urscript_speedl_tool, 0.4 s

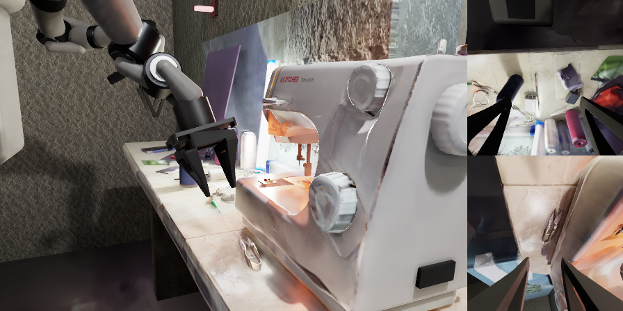R -23 152 523, 34 91 -25, 88 -21 42, 40. L -211 72 940, 1 100 0, -35 1 94, 89. Camera 256, 0 20 98, 100 0 0

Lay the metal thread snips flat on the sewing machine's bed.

speedl(in_tool([-0.020, 0.022, 0.092, -0.09, -0.21, -0.08]), a=5) # right
rq_move(143) # right
speedl(in_tool([0.000, 0.000, 0.000, 0.00, 0.00, 0.00]), a=5) # left
rq_move(3) # left
